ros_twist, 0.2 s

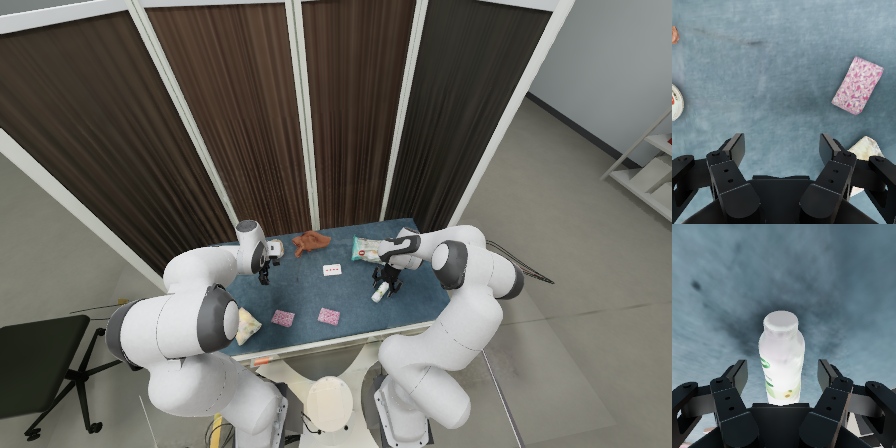R 414 -255 26, -37 34 -87, -68 -73 0, 66. L 447 254 164, 0 1 -100, -100 -9 0, 70. Camera -124 -23 1151, 65 -3 -76, -6 -100 -1

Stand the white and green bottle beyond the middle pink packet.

right_twist: {linear: {x: -0.002, y: 0.000, z: -0.004}, angular: {x: 0.00, y: 0.00, z: 0.00}}
right_gripper: {position: 0.026}
left_twist: {linear: {x: 0.000, y: 0.000, z: 0.000}, angular: {x: 0.00, y: 0.00, z: 0.00}}
left_gripper: {position: 0.070}
